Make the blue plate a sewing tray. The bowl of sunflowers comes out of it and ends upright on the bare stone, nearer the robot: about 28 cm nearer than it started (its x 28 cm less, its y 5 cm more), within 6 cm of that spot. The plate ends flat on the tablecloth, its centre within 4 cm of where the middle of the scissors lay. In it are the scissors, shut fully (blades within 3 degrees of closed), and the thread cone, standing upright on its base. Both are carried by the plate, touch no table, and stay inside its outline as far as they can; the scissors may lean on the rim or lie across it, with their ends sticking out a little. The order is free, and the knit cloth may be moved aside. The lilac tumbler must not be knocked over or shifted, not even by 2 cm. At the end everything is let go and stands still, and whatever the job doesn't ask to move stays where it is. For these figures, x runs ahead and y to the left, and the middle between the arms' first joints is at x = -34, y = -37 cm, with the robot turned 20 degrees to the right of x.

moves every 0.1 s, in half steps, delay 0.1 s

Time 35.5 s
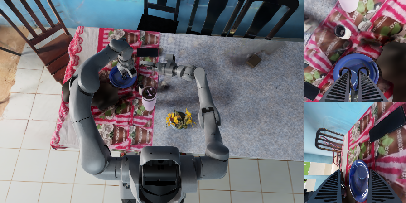C569 R491801426421546540551586504075e568754317 L463802409493599509418500443022e444675334

R501508496
R501506498
R501504498
hold
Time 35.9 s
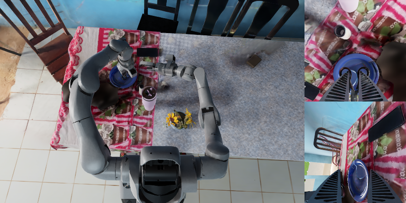C569 R491802426421547540552585504075e568754317 L463802409493599509418500443022e444676334

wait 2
L504528501
L508558503
L509578499
L505558497
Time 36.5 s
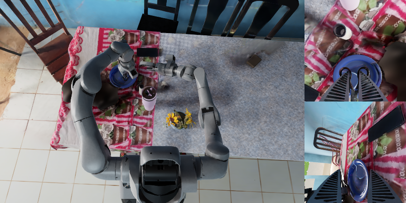C569 R491802426421547540552585504075e568754317 L464809409494599509418500443022e445679335

L503558499
L501568503
L501558498
L499540496
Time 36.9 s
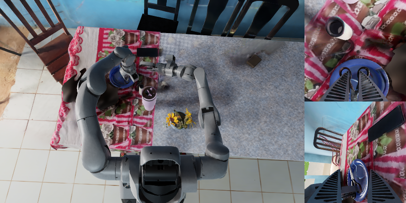C569 R491803426421547540552585504075e568754317 L465820410494599509418500443022e448687337

L499528497
L499518497500500500514
L498508499500500500512
L499504502499498502511
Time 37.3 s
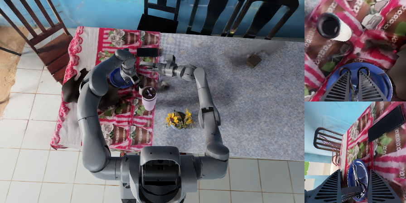C569 R491803426421547540552585504075e568754317 L465824409494599509418500443027e449690337

hold
L503502497e492506499
L503502497e487502500
L494504498
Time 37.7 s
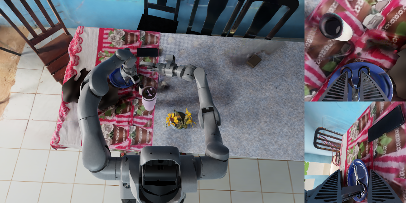C569 R491803426421547540552585504075e568754317 L465824409493599509418500443032e449691337

L497488501
L499472502
L501438503
L501410504
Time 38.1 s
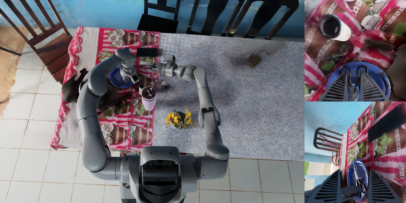C569 R491803426421547540552585504075e568754317 L465822408493599508418499443032e448689337

L501432509
L503470509
L506492502
L506494502
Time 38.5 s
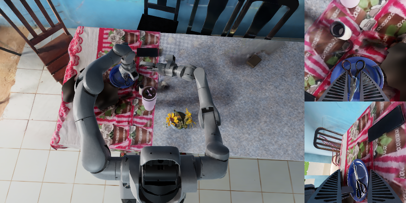C569 R491803426421547540552585504075e568754317 L464813409492599508418499442032e446683336

L503494503
L503494503
hold
hold
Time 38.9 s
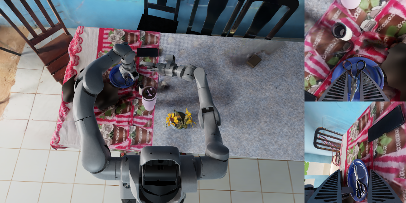C569 R491803426421547540552585504075e568754317 L465812409493599509418499442032e446682336

hold
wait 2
L502490488493490489505
L505480478488480479505
L502476473485474474507
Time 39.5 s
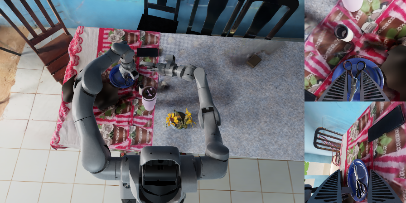C569 R491803426421547540552585504075e568754317 L465810408497600506421501439034e444682336

L501476473485472474506
L502476473485472476507
L504478474483474475505
L506482477483474475507
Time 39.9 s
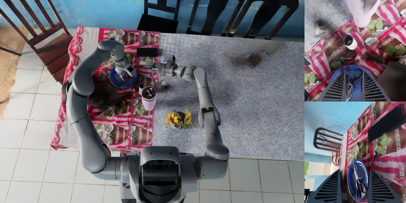C569 R491803426421547540552585504075e568754317 L467805402514599496435507425042e435683334

L508488475485474474506
L514492477485472474507
L516494478485472476505e475514494
L518500478483472475506e478516495
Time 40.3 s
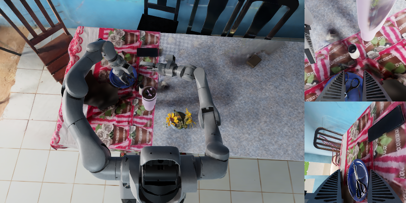C569 R491803426421547540552585504075e568754317 L470802398533594490451508413049e428686333

L520500483485474476500
L518504485486476479506
L518506485487478481500
L515506486489482484500
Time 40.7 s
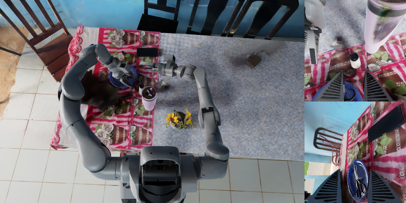C569 R491803426421547540552585504075e568754317 L474802394549586488468505405055e424689332

L509504492494490492500
L508504494496492492500
L512500496494490492500
L510502495494490492500
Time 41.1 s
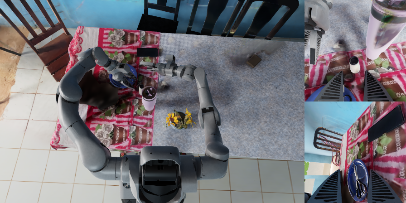C569 R491803426421547540552585504075e568754317 L476803392556582488476503403056e421691330

L510502495495490490500
L512502496495490490500
L510502495494492492500e498504499
L507502498497494495500
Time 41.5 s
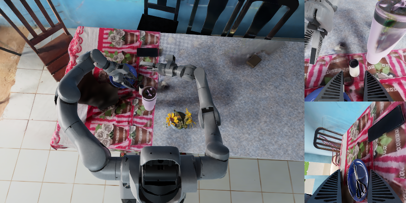C569 R491803426421547540552585504075e568754317 L478803391562578489482500402056e419693330

hold
L503496503
hold
hold
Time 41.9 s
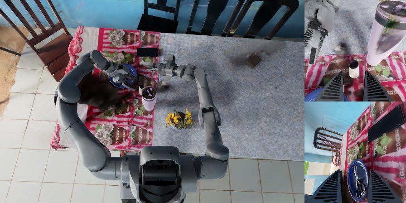C569 R491803426421547540552585504075e568754317 L478803391563577489484499401056e419693330

L516514501
L532532498
L540546492
L541548490
L542548493
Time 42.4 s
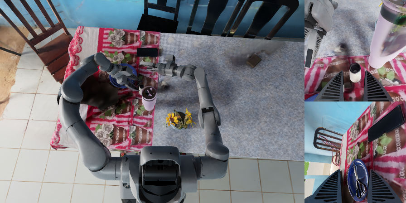C569 R491803426421547540552585504075e568754317 L484809391563577490484500401056e422696331

L542548495
L527530494497500501495
L510512495497500501495
L502502501500500500494
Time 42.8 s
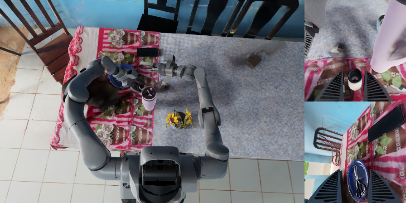C569 R491803426421547540552585504075e568754317 L490816390563577489484500401053e426700333

L500502500500500500494
L502502501500500500494
L502500501500500500494
L500500500500500500494
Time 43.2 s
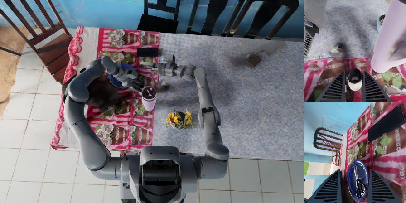C569 R491803426421547540552585504075e568754317 L490816390563577489484500401043e426700333

L500500500500500500494
L500500500500500500494
L500500500500500500495
L500500500500500500495
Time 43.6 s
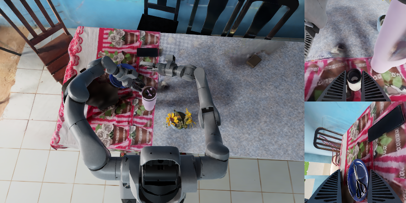C569 R491803426421547540552585504075e568754317 L490816390563577489484500401040e426700333

L495478503500500500507
L489454507
L487438513
L487436515
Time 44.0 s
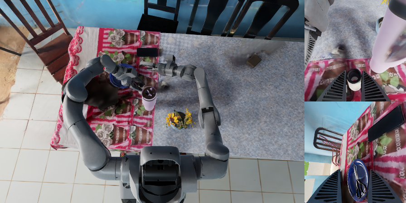C569 R491803426421547540552585504075e568754317 L489811391563577489483499401039e425697332

L492460510
L496484507
hold
hold
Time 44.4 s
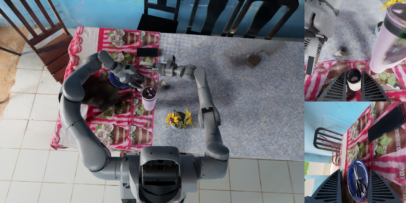C569 R491803426421547540552585504075e568754317 L488805392563577489484500401039e423693331

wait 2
L475496519500488500500
L450494536500478500500
L446496535500478500500
L446498537500476500500
L440498541500474500500
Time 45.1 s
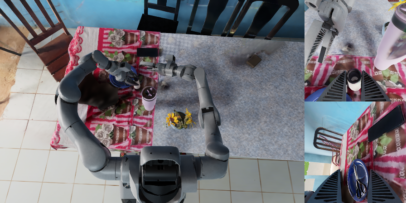C569 R491803426421547540552585504075e568754317 L480804398564577497496500400039e419692330

L446500535500478500500
L446500537499476502500
L440502541499474502500
L446502535500478500500
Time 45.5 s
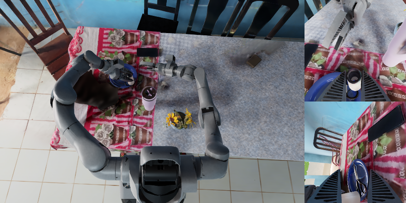C569 R491803426421547540552585504075e568754317 L470803405563577508513499401039e415692327

L444502534500476500500e475508486
L441506537500474500500e476508484
L444510530499478502500
L445514532499476502500
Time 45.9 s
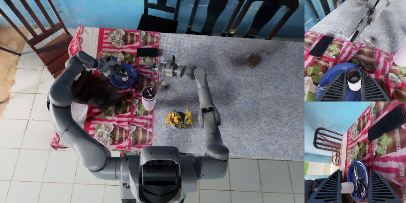C569 R491803426421547540552585504075e568754317 L459803413561577518529500404039e411693325

L443514540500472500500
L458512526498480499500
L478538510498492499500
L492564506
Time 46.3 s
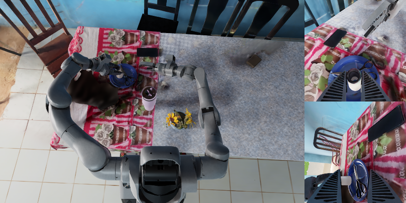C569 R491803426421547540552585504075e568754317 L450805419558577527543500410039e410695324

L501554498
L504534495e502526501
L505520497e498518499
L495526490497498501523
